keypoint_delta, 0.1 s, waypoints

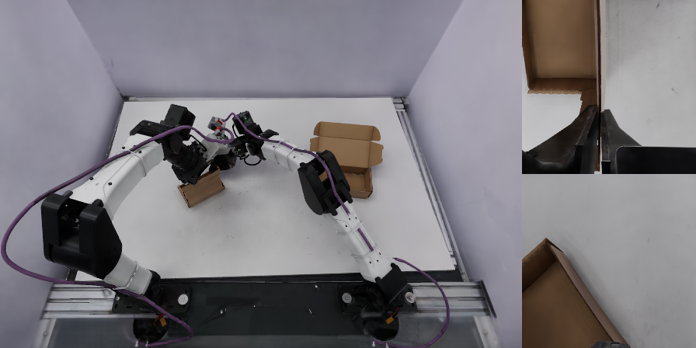R -168 817 518, -91 40 -12, 7 42 90, 0. L -192 719 413, 29 94 20, 55 0 -83, 1. Camera 862, 0 86 51, 100 0 0

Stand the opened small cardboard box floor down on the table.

R501505497502506502503506502 L499501501499498503504499495
